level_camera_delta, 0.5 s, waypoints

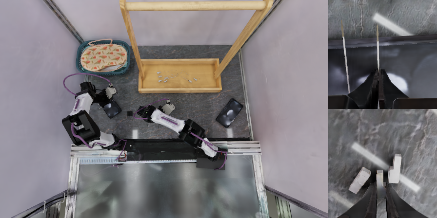R -13 985 164, 39 87 31, 63 -1 -78, 8. L -367 979 267, 41 87 26, 56 -2 -83, 0. Camera 1004, 0 98 21, 100 0 0

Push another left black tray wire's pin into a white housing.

R495444507485462515492 L507456504514497505499
